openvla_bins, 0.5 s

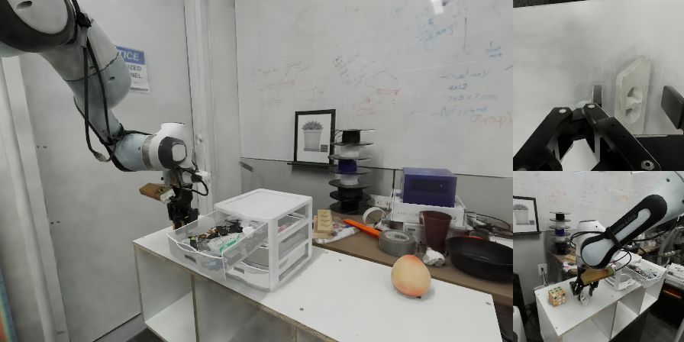R -231 202 803, 3 98 17, -74 -9 67, 60. Camera 366, -3 -98 -18

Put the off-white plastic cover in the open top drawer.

128 132 129 128 128 128 174
